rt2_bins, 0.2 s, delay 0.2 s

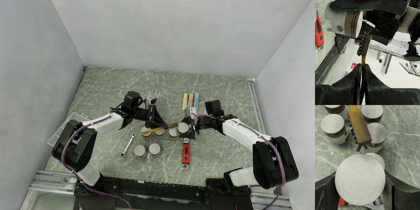R 243 -90 108, -1 93 -36, 100 1 1, 55. L 238 -12 171, -10 -96 -25, 15 -26 95, 6. Camera -109 26 901, 53 0 -85, -1 -100 0

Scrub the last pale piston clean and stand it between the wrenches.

0 128 128 128 128 128 128 214 128 128 128 128 128 128 255
